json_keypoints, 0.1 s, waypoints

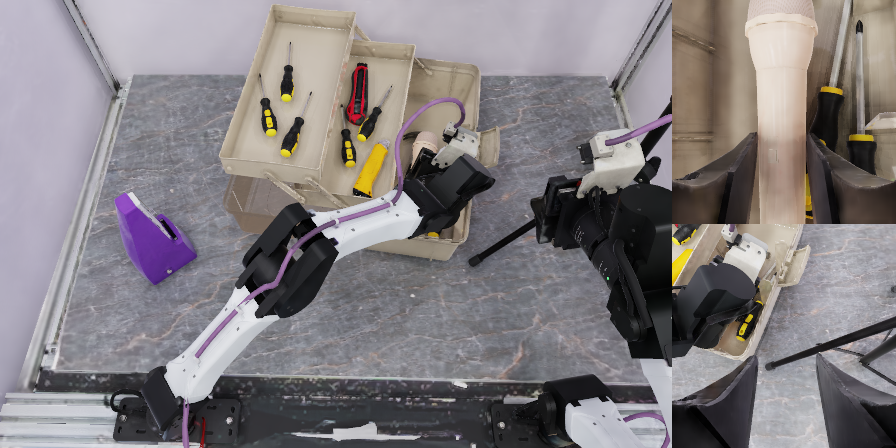R 248 -255 306, 92 17 -34, 18 -98 0, 46. L 444 -105 59, 86 2 -51, -19 -92 -35, 33. Camera -169 17 962, 50 3 -87, 2 -100 -3
{"right": {"points": [137.3, -276.1, 346.9, 242.2, -223.1, 306.0, 254.3, -287.8, 306.0]}, "left": {"points": [340.9, -107.3, 120.0, 439.2, -129.3, 49.6, 449.2, -80.6, 68.3]}}

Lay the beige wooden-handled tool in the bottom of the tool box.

{"right": {"points": [137.0, -274.8, 346.7, 242.7, -222.8, 306.6, 254.2, -287.5, 306.8]}, "left": {"points": [341.5, -106.4, 119.8, 442.7, -113.2, 54.9, 446.5, -94.9, 62.0]}}
